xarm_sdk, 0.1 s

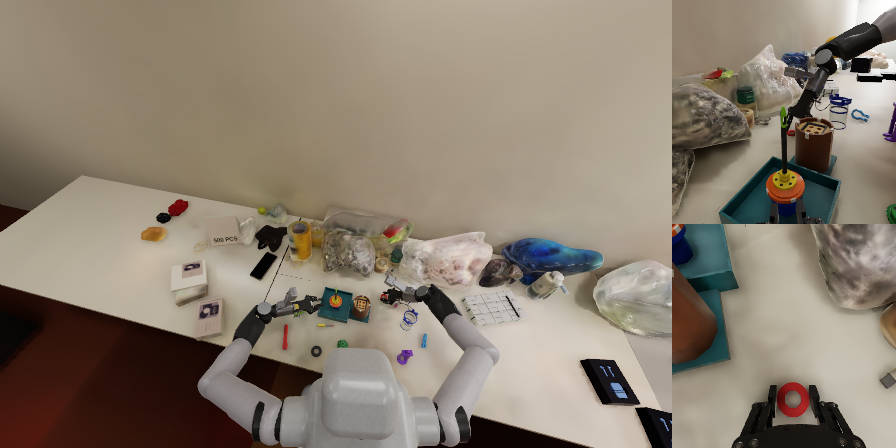R 542 -205 14, 32 56 -76, 87 -49 1, 35. L 467 127 102, 30 -92 -25, -95 -31 0, 20. Camera -42 72 1269, 65 -1 -76, 0 -100 2
right.set_servo_cartesian([542.3, -205.1, 14.4, 179.4, -40.1, 61.3])
right.set_gripper_position(419)
left.set_servo_cartesian([467.2, 126.9, 101.7, -179.1, -75.4, -72.6])
left.set_gripper_position(239)

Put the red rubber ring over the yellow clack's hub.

right.set_servo_cartesian([542.4, -205.4, 14.4, 179.5, -40.0, 61.2])
right.set_gripper_position(352)
left.set_servo_cartesian([467.2, 126.9, 101.6, -179.1, -75.4, -72.6])
left.set_gripper_position(246)
